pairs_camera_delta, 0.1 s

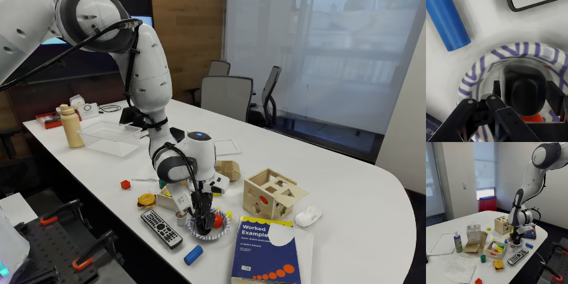R -35 291 836, 1 90 43, -46 -38 80, 55. Camera 659, -1 -90 -43

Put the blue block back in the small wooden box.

position x=-3 y=-16 z=-10 rotation rx=+0.1 ry=-0.2 rz=-0.2 grip=-1
